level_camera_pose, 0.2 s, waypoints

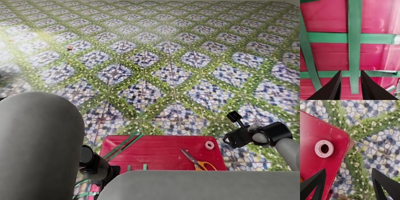R 381 630 359, -17 90 40, 91 -1 41, 66. L -167 693 189, 1 100 1, -100 1 1, 26. Base. Camera 733, 0 72 69, 100 0 0
R595658340483590540591499541066 L458673297501600501400501501026 B500500500

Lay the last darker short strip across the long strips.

L458673297501600500400501501027
